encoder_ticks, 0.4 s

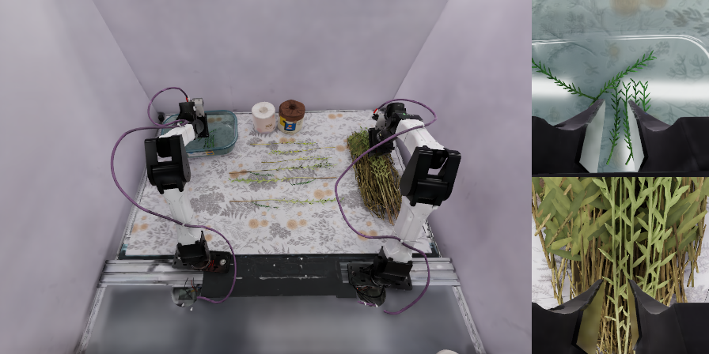R joints -4 124 102 -46 -4 -8, 475 -334 60, 38 3 -93, 8 -100 0, 26. L joints 12 122 87 -6 3 3, 545 412 58, 74 11 -66, 14 -99 -1, 25. Camera -145 41 850, 51 7 -86, 9 -100 -3
1998,3459,3208,1519,2000,1956,26,2181,3441,3036,1978,2079,2083,25

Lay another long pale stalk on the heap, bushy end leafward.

1999,3409,3289,1396,2008,1969,26,2175,3388,3124,1833,2077,2081,26
